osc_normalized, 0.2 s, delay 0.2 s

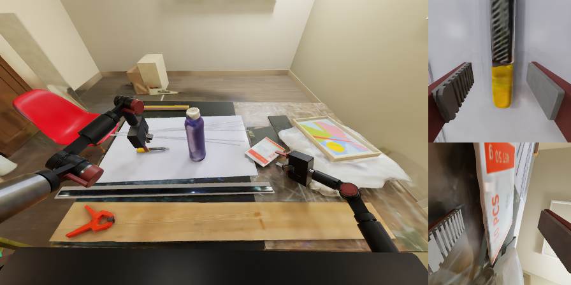R 571 -330 48, 77 51 -40, 33 22 92, 69. L 650 381 53, 10 1 -99, -99 -11 -10, 49. Base. Head 0 47. Camera 109 0 659, 68 1 -73, 1 -100 0

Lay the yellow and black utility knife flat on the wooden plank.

[-0.010, 0.009, -0.015, 0.007, 0.002, 0.002, -0.99, -0.001, -0.003, -0.030, 0.000, 0.000, 0.000, -0.27, 0.000, 0.000, 0.000, 0.000, 0.000]
